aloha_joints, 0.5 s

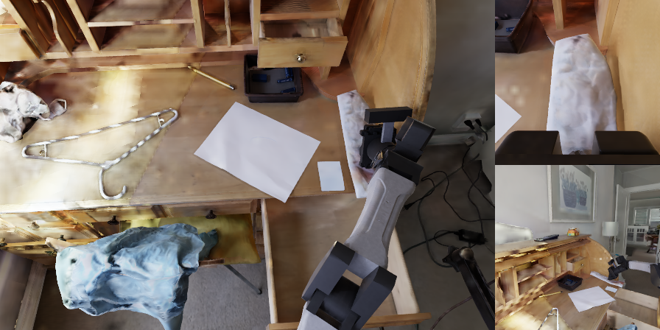R joints -36 155 144 -32 -29 -25, 564 -335 210, 80 0 -60, 1 -100 1, 4. Camera 156 -11 912, 48 -3 -87, -6 -100 0
[-0.635, 2.708, 2.516, -0.560, -0.498, -0.430, 0.06]

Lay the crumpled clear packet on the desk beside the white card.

[-0.622, 2.725, 2.471, -0.506, -0.448, -0.390, 0.00]
